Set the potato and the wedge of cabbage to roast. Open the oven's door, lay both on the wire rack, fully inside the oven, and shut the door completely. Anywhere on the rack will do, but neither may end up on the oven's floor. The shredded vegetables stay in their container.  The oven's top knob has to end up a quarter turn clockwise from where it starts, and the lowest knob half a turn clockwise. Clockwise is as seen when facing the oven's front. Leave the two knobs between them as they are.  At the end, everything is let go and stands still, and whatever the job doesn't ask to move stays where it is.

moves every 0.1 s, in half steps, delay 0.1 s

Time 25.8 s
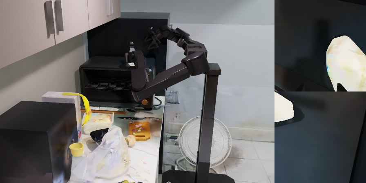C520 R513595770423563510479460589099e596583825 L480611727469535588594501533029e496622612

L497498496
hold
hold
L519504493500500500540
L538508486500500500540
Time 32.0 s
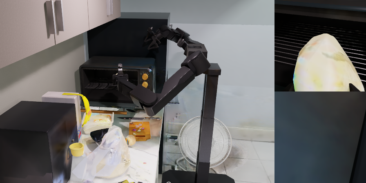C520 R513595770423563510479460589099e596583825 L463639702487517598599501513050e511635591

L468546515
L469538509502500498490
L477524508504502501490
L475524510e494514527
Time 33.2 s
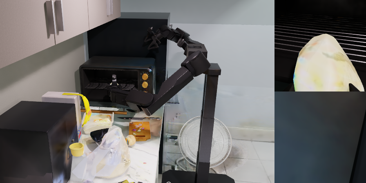C520 R513595770423563510479460589099e596583825 L454657706490513599600500510049e507640602

L493492505
L496484503
L496482503
L496482503
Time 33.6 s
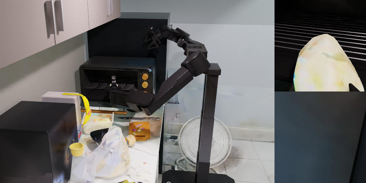C520 R513595770423563510479460589099e596583825 L454659707491513599600499510049e507640604

L496482503
L496484503
L498486502
L500492502
L500496502
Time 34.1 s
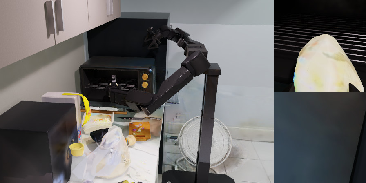C520 R513595770423563510479460589099e596583825 L453657707491512599600500510049e506640604

hold
L500496502
L500496502
hold
L496502529
L495506559
L496506565
L498510565
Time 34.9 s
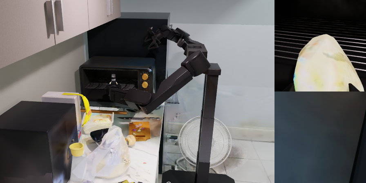C520 R513595770423563510479460589099e596583825 L453656714491511599600501509049e505640609

L489520558
L488520551
L493516560
L490516562
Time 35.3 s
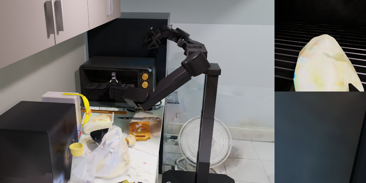C520 R513595770423563510479460589099e596583825 L453657726492511599600501508049e502641620

L488516554
L492516554
L489520546
L488520542493498497490
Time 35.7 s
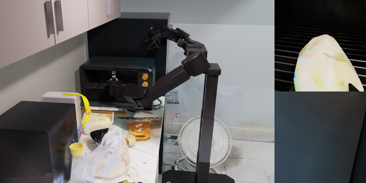C520 R513595770423563510479460589099e596583825 L452658738492510599600501508049e500639631

L492516530
L493514521
L490518516
L495520517494498499490
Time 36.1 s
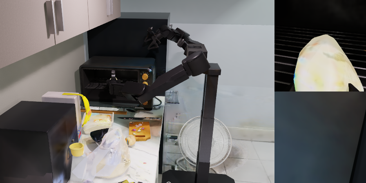C520 R513595770423563510479460589099e596583825 L451659745492511599600500508048e499637638

L496516511494498499490
L497510509
L495512507
L496514511494500501490
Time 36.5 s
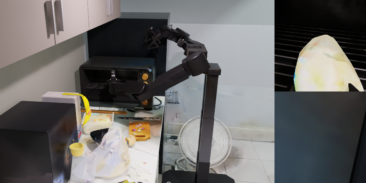C520 R513595770423563510479460589099e596583825 L450661747491513599600500509048e498637641

L498514514494500499490
L496512513
L497510507
L498512498
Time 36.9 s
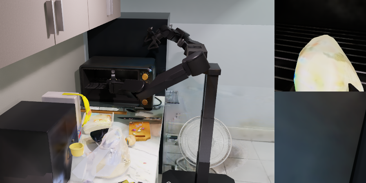C520 R513595770423563510479460589099e596583825 L450662750491515599600500509048e498635644

L497510494
L497510494
L497510494
L497510496
L497508496
L497506496
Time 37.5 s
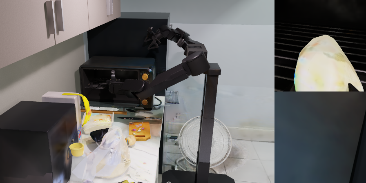C520 R513595770423563510479460589099e596583825 L450662750491515598600500509048e498635645

hold
hold
hold
L499500496498500500536
L499500496498500500536
